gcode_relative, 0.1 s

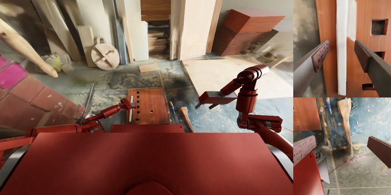R 372 -410 385, 0 1 -100, -1 -100 -1, 94. L 510 190 65, 21 1 -98, 3 -100 0, 45. Base. Camera 115 2 928, 53 0 -85, 0 -100 0

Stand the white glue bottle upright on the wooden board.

T2 G91 G1 X3.0 Y14.7 Z5.9 A-0.1 B0.3 C2.2 S45.0
